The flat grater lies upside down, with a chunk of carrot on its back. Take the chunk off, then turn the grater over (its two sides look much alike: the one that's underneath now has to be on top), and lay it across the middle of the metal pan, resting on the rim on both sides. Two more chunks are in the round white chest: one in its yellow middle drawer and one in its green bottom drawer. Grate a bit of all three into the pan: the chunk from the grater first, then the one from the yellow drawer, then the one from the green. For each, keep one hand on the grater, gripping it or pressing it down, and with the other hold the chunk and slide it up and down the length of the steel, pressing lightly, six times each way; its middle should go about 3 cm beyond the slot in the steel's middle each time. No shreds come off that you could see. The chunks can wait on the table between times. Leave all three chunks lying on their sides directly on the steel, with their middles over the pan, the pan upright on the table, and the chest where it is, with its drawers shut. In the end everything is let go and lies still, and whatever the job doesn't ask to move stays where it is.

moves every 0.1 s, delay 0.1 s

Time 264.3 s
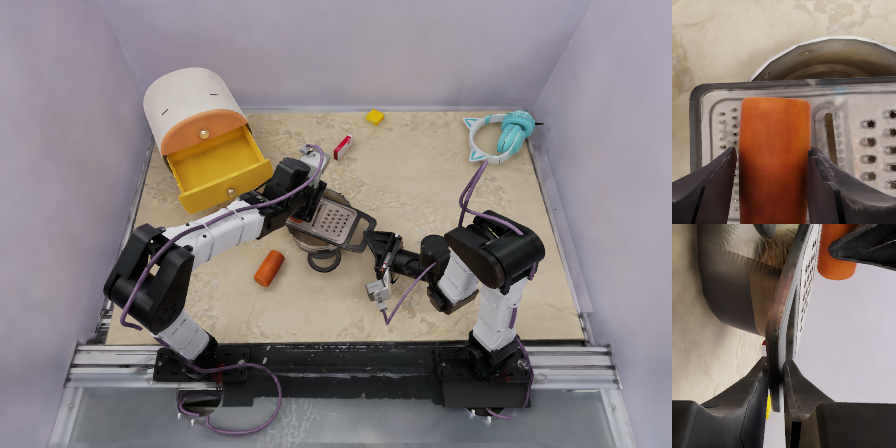C562 R516726366411522539480403510009 L480719386527567569589509456044

L526527467486492496490
L529527467484491494490
L535527465484490492490
L531528468484491494490
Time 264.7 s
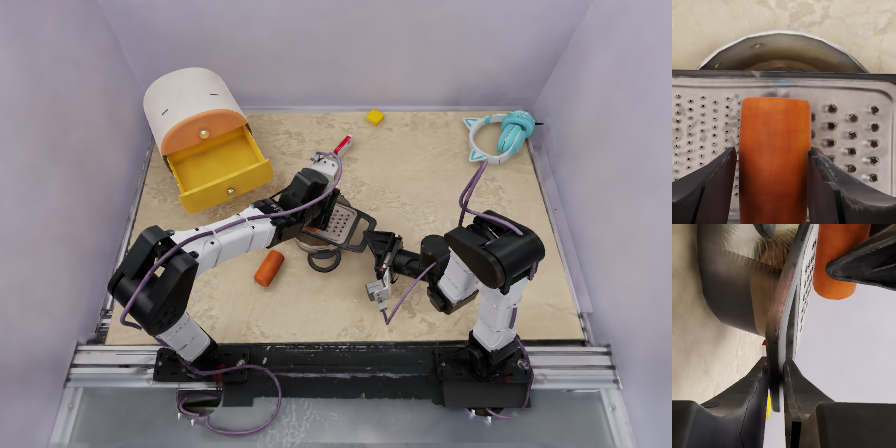C562 R516726366411522539480403510009 L489719380529567569592501461044

L504530482487496501490
L479532496490501508490
L460531506492505514490
L459530506493506515490
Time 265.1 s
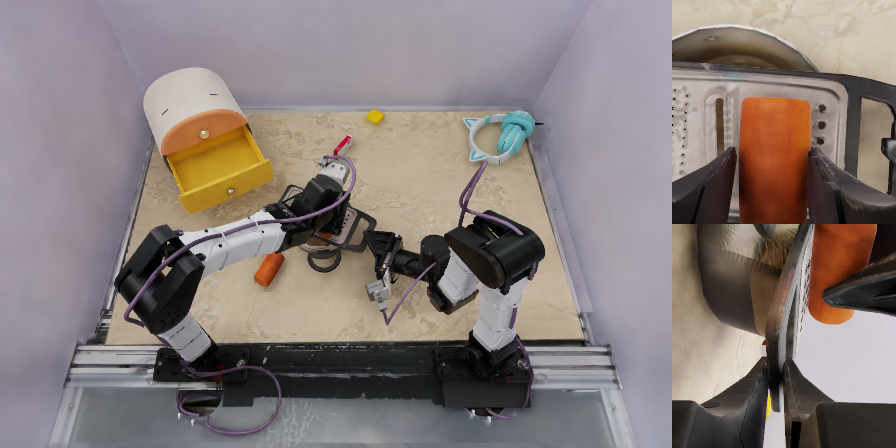C562 R516726366411522539480403510009 L495719378532566568593493463044

L449528508495507519490
L445527508496508521490
L439527509497509523490
L446528506496508522490
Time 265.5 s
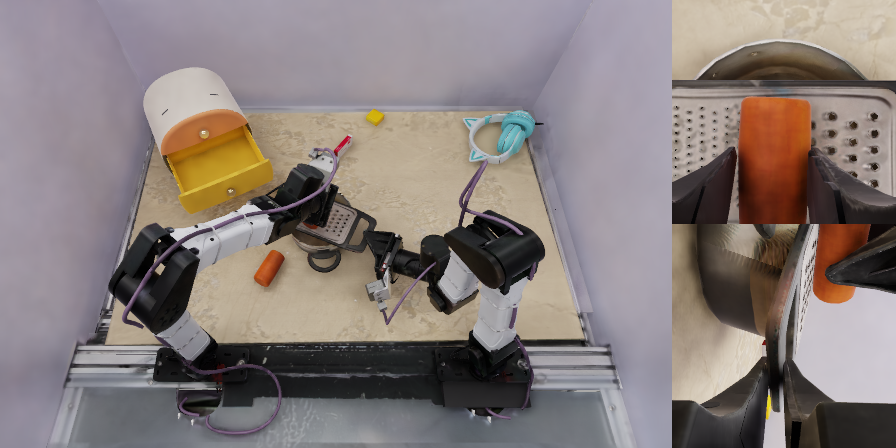C562 R516726366411522539480403510009 L486719384531567568590501457044

L474530492493503514490
L497532480490500509490
L510532474488497504490
L514532472488496502490
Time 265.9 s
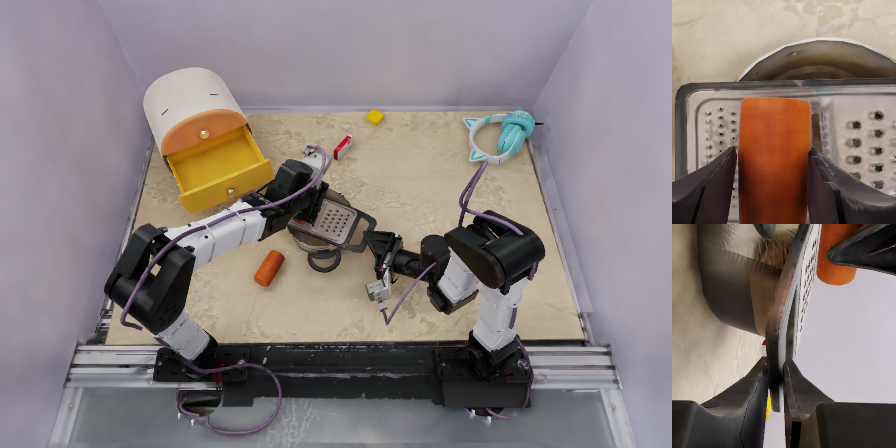C562 R516726366411522539480403510009 L482719386528567569590506457044

L524533468486494498490
L529535466484492495490
L534535463483490493490
L531533465482492494490
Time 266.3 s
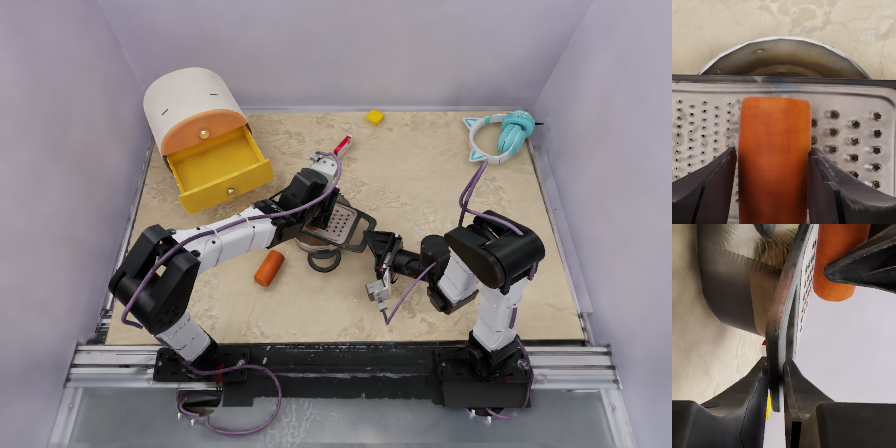C562 R516726366411522539480403510009 L489719382528565570592501462044

L505531477485497502490
L478530491488502509490
L459530501490506515490
L458530501491507516490
